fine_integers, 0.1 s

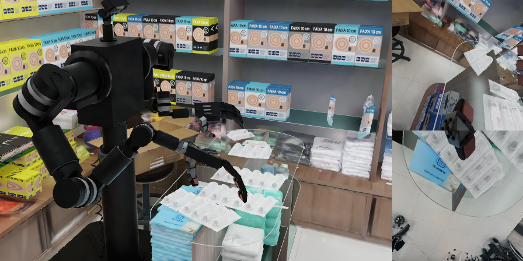R 529 -268 126, 11 64 -76, 76 -55 -35, 117, tips -37 84 167, 68 210 227, 66 239 202, 64 257 170. L 356 466 75, 70 -27 -66, -38 -92 -3, 117, tips -33 -92 162, 55 -219 212, 48 -244 186, 45 -261 153. Camera 995 -1610 873, -32 88 -34, 94 35 0
52887,-26821,12550,-22941,-10186,-5107,11700,-3726,8423,16742,6812,21014,22674,6646,23854,20241,6421,25713,16972,35650,46649,7514,26855,-5570,12324,11735,-3304,-9250,16201,5464,-21902,21250,4837,-24410,18621,4545,-26125,15333

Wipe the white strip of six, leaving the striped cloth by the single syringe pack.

53824,-22816,12480,-21199,-12061,-4107,11700,-3739,8443,16693,6791,21017,22678,6592,23846,20238,6359,25699,16966,34692,40932,7548,26367,-6753,12109,11746,-3320,-9253,16178,5450,-21898,21248,4821,-24405,18620,4492,-26107,15328
